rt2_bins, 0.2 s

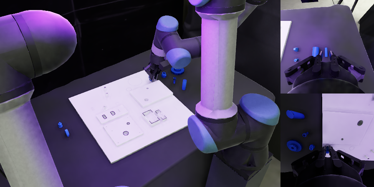R 494 -276 44, 25 -2 -97, 7 100 0, 11. L 525 322 78, -48 6 -88, 13 99 0, 26. Camera -272 427 835, 59 -48 -65, -63 -77 0

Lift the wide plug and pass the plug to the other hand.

0 128 128 132 128 128 128 255 128 128 128 128 128 128 175
